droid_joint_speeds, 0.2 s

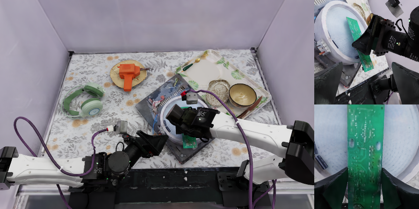R joints 59 82 57 -44 32 51, 210 -88 106, 61 -3 -79, 2 -100 6, 54. L joints -87 43 16 17 -51 -63, 128 38 190, 81 -57 -12, -25 -53 81, 85. Camera -127 25 847, 51 2 -86, 0 -100 -2

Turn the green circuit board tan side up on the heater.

[0.00, 0.01, 0.01, 0.00, 0.01, 0.00, 0.53, 0.00, 0.00, 0.00, 0.00, 0.00, 0.00, 0.00]
